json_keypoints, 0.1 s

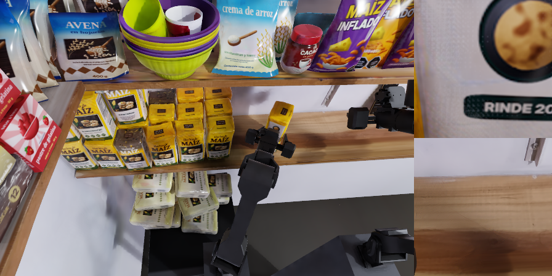R 352 -223 288, 78 2 -63, 1 -100 -1, 86. L 447 -5 98, 86 -50 -13, -50 -87 1, 86. Camera -115 294 794, 62 -3 -79, -5 -100 0
{"right": {"points": [258.1, -225.0, 363.1, 351.0, -170.2, 288.6, 352.3, -276.1, 287.5]}, "left": {"points": [344.1, 54.2, 113.6, 420.6, -51.3, 98.2, 473.5, 40.5, 97.1]}}

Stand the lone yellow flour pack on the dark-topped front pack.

{"right": {"points": [257.9, -225.0, 362.9, 350.9, -170.1, 288.4, 352.2, -276.1, 287.4]}, "left": {"points": [355.6, 47.1, 113.3, 432.4, -58.2, 98.2, 485.1, 33.8, 96.6]}}
